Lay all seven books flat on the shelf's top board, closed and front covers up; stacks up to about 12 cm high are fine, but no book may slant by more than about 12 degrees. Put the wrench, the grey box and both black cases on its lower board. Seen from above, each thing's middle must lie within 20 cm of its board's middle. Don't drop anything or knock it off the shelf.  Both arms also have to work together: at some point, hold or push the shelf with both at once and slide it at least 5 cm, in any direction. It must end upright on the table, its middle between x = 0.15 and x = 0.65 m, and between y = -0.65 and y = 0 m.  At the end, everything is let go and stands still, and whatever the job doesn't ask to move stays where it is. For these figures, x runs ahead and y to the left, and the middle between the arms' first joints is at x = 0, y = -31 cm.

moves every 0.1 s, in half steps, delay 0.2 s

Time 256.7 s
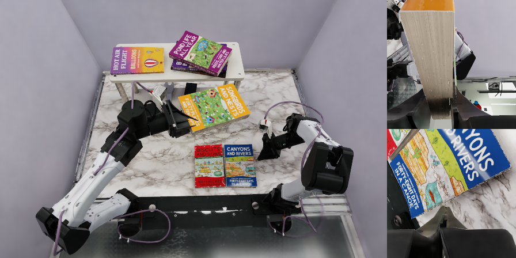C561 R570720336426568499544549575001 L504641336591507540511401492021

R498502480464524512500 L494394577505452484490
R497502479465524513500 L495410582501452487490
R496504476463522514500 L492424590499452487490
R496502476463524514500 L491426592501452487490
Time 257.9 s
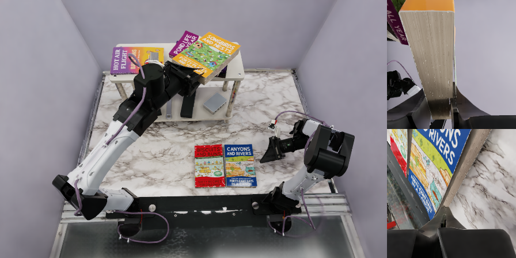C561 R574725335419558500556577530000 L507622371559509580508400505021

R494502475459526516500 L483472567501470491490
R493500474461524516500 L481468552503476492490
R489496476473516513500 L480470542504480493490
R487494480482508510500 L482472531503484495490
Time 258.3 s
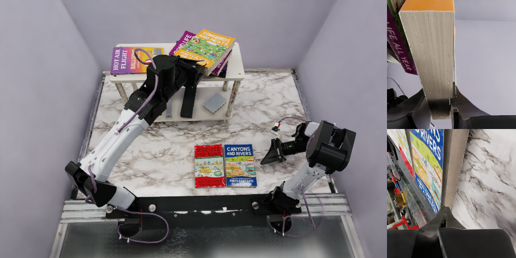C561 R576727334416555502554583511000 L508626382549515586508401512021

R486492481488502507500 L484470525506486494490
R486492481490502508500 L485474524505488496490
R486494481491500506500 L484476521507488497490
R486494481491500506500 L484480518504488498490
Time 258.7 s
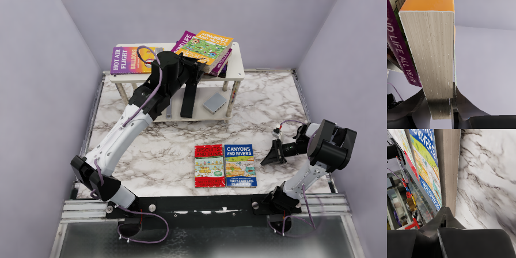C561 R576727333415553502553585503000 L509628385547518587508402516021

R487494483491500506500 L484486518503490499490
R491492487492500505500 L484492518500490500490
R494492491495500504500 L484498518499490502490
R496494495 L485502516496490502490
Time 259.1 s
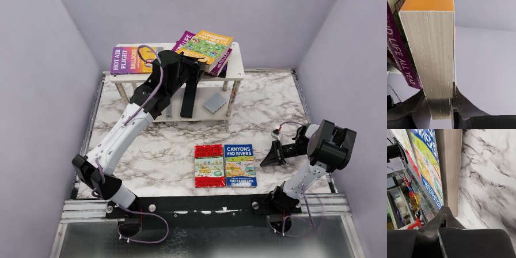C561 R575727332414552502552586501000 L509628386546518587508402516021

R498498496 L486502515497490501490
L486502515499490502490
L484502514499490502490
L486502515499490502490
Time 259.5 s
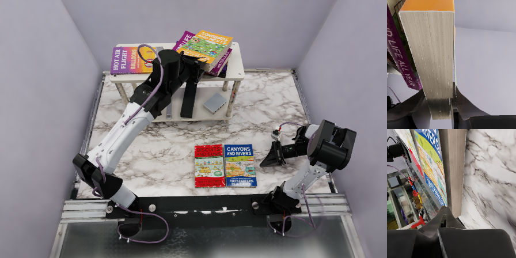C561 R574726331414551501551586499000 L509628387546519587508402517021

L486502515499490502490
L484502514499490502490
L484502514499490502490
L485502512499490502490
L486502510499492502490
L488502507499494502490
L492502505
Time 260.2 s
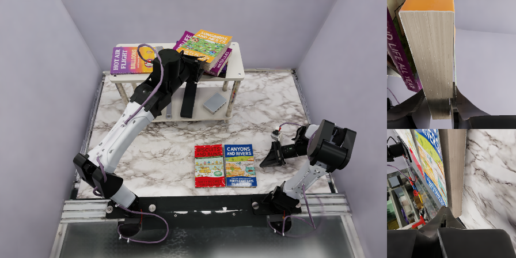C561 R574726331414550501550586499000 L509628388545519588508402517021

L496502502
hold
hold
hold
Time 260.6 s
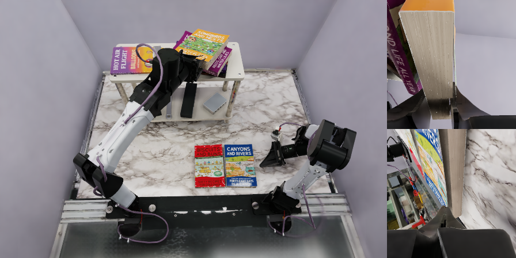C561 R574726331414550501550586499000 L507628389542519589508402517021

hold
L503504502490500505507
L504506505480500509500
L505510508473500513514
L506520506467502515512
L506526502466504516526
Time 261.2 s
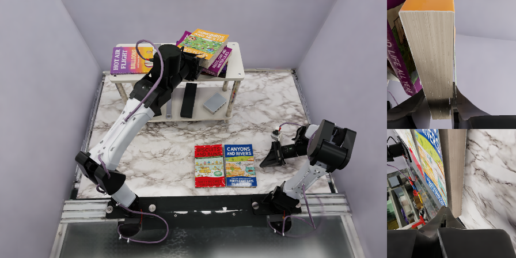C561 R574726331414550501550586499000 L507627390541523588510403521022

L509530496464506515516
L503534476468506513515
L500536460472508511500
L492538442479508508500
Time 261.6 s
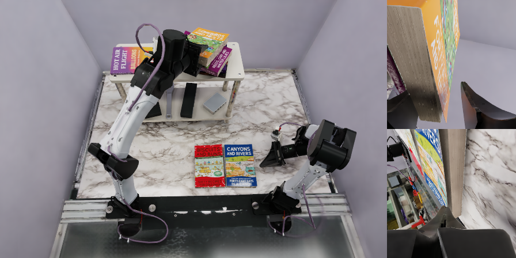C561 R574726331414550501550586499000 L507625393537536586514407533049

L488518433489510502500
L483496418500510496500
L479474403511510490500
L479458394521512485500
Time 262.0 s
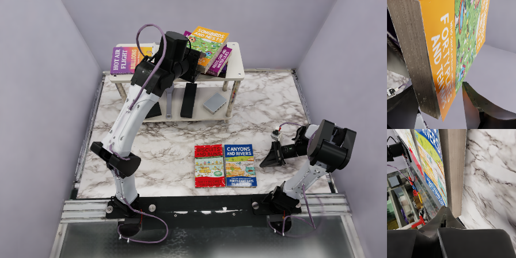C561 R574726331414550501550586499000 L504634389533548581520413544052

L481460396530514483500
L498474425523514486500
L508508439516522494489
L518534450510530499489
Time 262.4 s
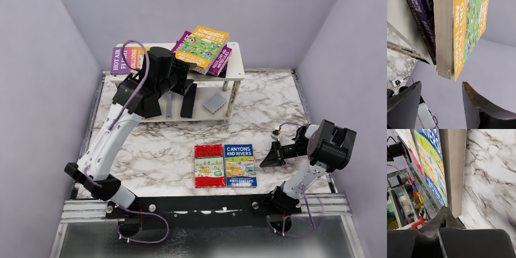C561 R574726331414550501550586499000 L497631375535542584517409539052

L521562452501534506492
R496510502 L524572444500542507488
R492520502 L522566443501546506489
R489528502 L517576440500550507491
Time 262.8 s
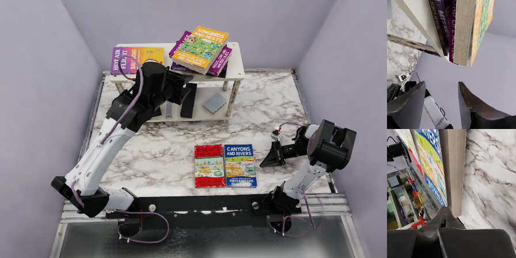C561 R574726331414550501550586499000 L495636369540540582519409536040

R485530505 L518582438500552507488
R483530508 L523584438500554507488
R484530511 L524586437500554507492
R488520511 L523558448502546504500
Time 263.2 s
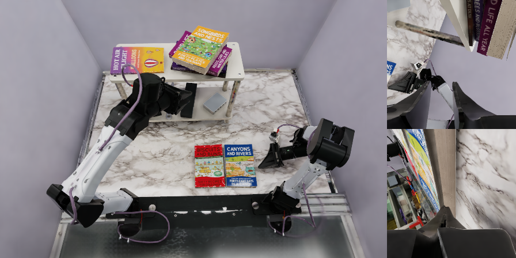C561 R573730330414551500551586500000 L494648364549545574527411536023

R488514511500502500500 L522558447503546502490
R486510510 L519562448504546500490
R483508508 L516582441502550501493
R485506505 L516564449502542501500
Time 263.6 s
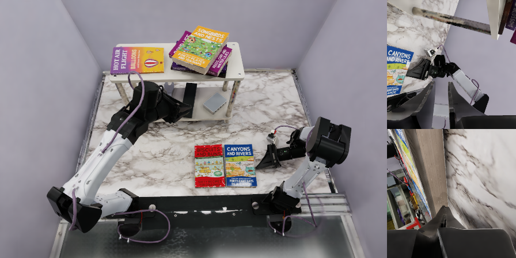C561 R572734331414551500551586501000 L494658360558549565535413534012

R484504506 L518564450503544499492
R484504506 L518564450504546498492
R481504507 L514582445503550499500
R486500508 L513566449503544499500
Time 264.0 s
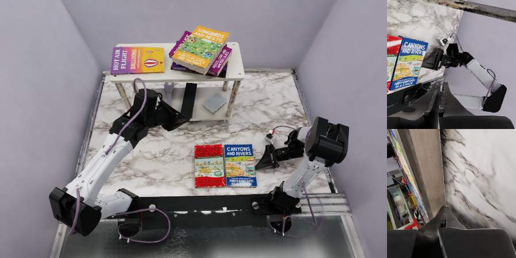C561 R570735331414552500552586501000 L494669356564552556542415532002

R490498508 L514564448504546498500
R493496507 L514568448503548495500
R493496507 L511588445500550496500
R492496505 L511574450499542497500
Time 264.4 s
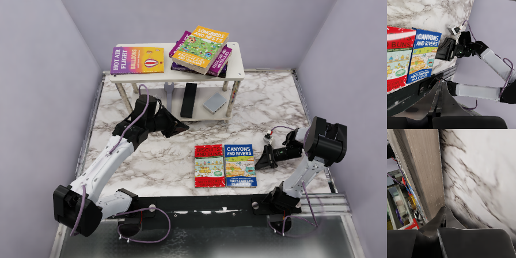C561 R569736331414552500552586501000 L493679352570554547547416527000

R492494505 L511576450500544496500
R495494504 L510576447502546494500
R498496503 L508592443500550493500
R498496503 L507578448497542493500
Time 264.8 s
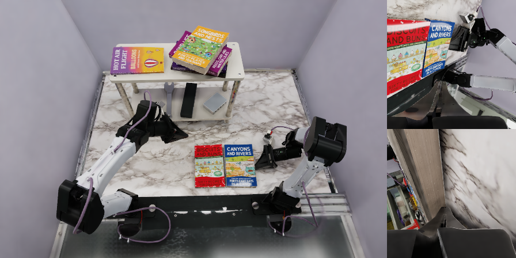C561 R568736331414551500551586500000 L493689349574555538551417522000

R498496503 L508574443498544492500
R498496503 L506570442500544488500
R498496503 L503586436499548487500
R499498502 L504572441496542488500
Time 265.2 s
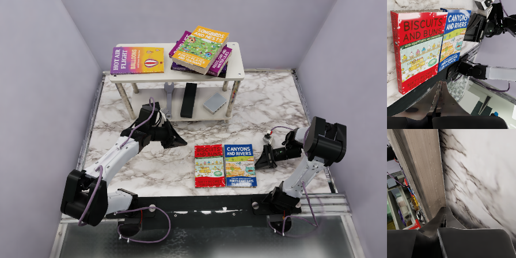C561 R568736331414551500551586499000 L492701346578557527555418517000

L504570438497542486500
L505564437501542484500
L501574432500544481500
L503582428496540483500
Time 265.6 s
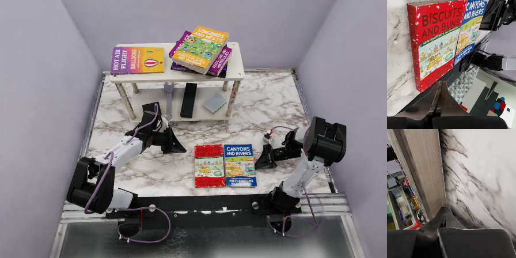C561 R568736331414551500551586499000 L491712342580558516556418512000

L507570433497536482500
L510548443500530481500
L514534452500524481500
L518526457502520482500
